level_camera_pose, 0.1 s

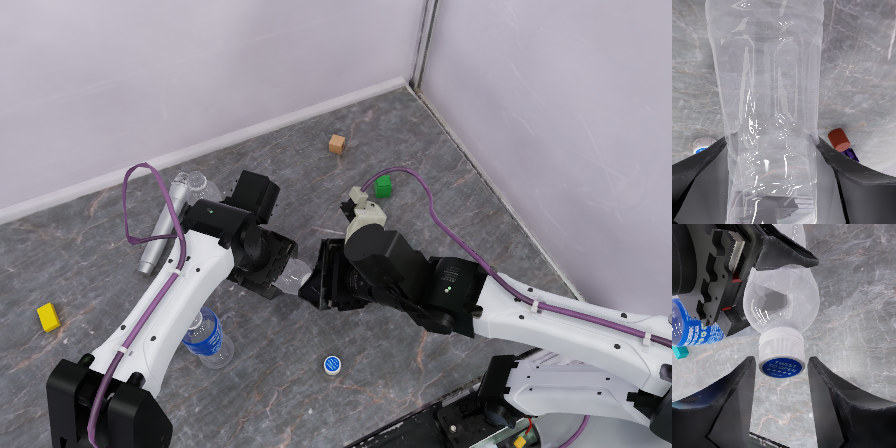R -29 668 279, -65 60 47, 76 57 32, 38. L -92 731 329, 6 97 23, 42 -24 87, 48. Camera 848, 0 86 51, 100 0 0
R493667320435560547576557532038 L477683332506597523542476587048

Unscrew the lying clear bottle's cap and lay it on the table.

R493667320435560547576557532027 L477683332506597523542476587044
